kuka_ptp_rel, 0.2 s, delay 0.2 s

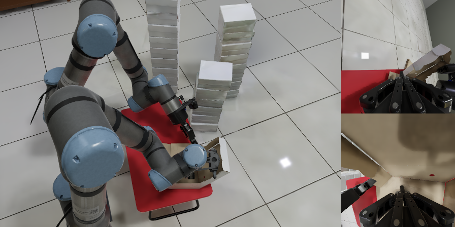R joints -78 -103 -139 -17 109 31, 427 -206 15, 11 36 -93, -27 -89 -37, 1. L joints -99 -122 -132 17 49 -29, 476 -138 47, 31 -72 -63, -3 -66 75, 0. Camera 189 -703 1088, 18 57 -80, 95 -31 0

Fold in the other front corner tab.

R: GRIP(0.3)
L: PTP_REL {A1 -0.58, A2 0.04, A3 0.86, A4 -2.42, A5 -1.13, A6 1.59}
L: GRIP(0.1)
